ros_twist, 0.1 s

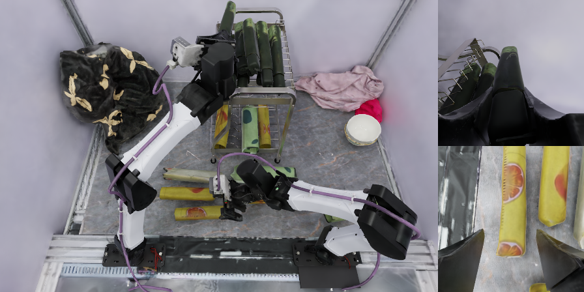R 133 24 98, -6 82 -57, 100 6 -1, 65. L 483 19 462, 98 21 0, 7 -30 95, 33. Camera -158 12 962, 51 2 -86, 0 -100 -2

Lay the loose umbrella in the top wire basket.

right_twist: {linear: {x: 0.000, y: 0.000, z: 0.000}, angular: {x: 0.00, y: 0.00, z: 0.00}}
right_gripper: {position: 0.066}
left_twist: {linear: {x: -0.004, y: -0.015, z: -0.019}, angular: {x: 0.71, y: 0.13, z: -0.06}}
left_gripper: {position: 0.000}
